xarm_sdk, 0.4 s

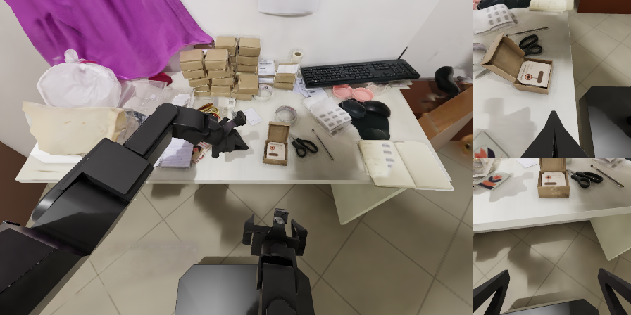R 363 -68 63, 82 -11 -56, -14 -99 0, 99. L 561 4 113, 0 -79 -62, -100 -1 1, 0. Base. Camera 219 22 624, 52 1 -86, 0 -100 -1
right.set_servo_cartesian([362.7, -67.9, 62.5, -179.7, -55.6, -8.2])
right.set_gripper_position(840)
left.set_servo_cartesian([561.5, 3.5, 112.8, 179.4, -52.0, -89.0])
left.set_gripper_position(0)
base.move(0.0, 0.0, 0.0)

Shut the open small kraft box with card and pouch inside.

right.set_servo_cartesian([362.9, -68.1, 62.6, -179.8, -55.7, -8.1])
left.set_servo_cartesian([561.4, 3.5, 112.7, 179.3, -52.0, -89.0])
base.move(20.2, -3.4, 0.0)
